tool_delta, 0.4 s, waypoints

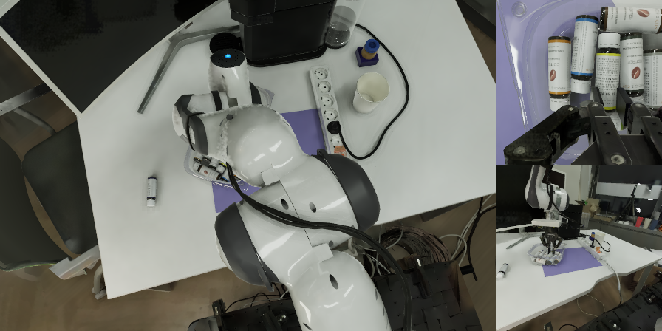R -49 1126 385, -2 97 -24, -90 9 43, 21. Camera 1163, 0 96 29, 100 0 0

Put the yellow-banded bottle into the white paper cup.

R515483428501497501479
